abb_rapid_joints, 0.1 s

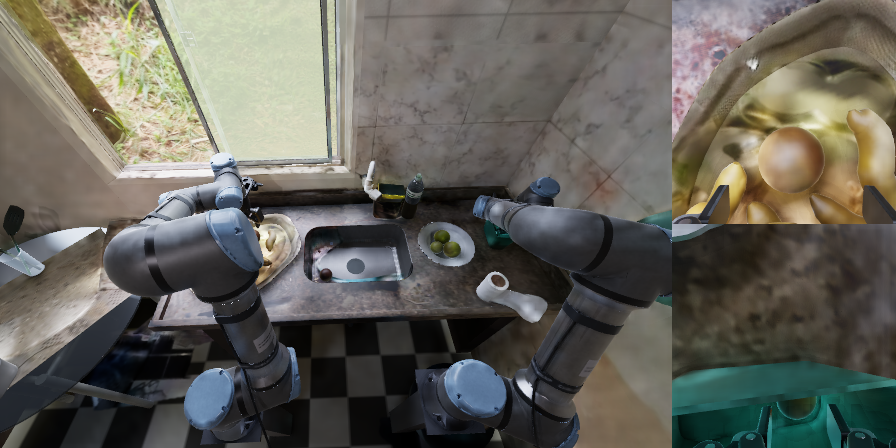R joints -113 -122 -96 -37 94 -104, 600 -686 175, 27 -4 -96, 95 -14 27, 42. L joints -73 -109 -99 -62 90 31, 597 350 236, 0 0 -100, -26 -97 0, 88. Camera -100 15 1060, 64 -2 -77, -3 -100 -1
T_ROB_R: MoveAbsJ [-112.7,-121.6,-96.4,-36.6,94.0,-104.4], vmax, fine, tool0;
T_ROB_R: g_MoveTo 41.7;
T_ROB_L: MoveAbsJ [-73.4,-108.9,-99.1,-62.2,90.3,31.2], vmax, fine, tool0;
T_ROB_L: g_MoveTo 87.6;

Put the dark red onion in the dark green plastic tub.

T_ROB_R: MoveAbsJ [-112.9,-119.1,-96.6,-39.0,94.0,-104.6], vmax, fine, tool0;
T_ROB_R: g_MoveTo 41.3;
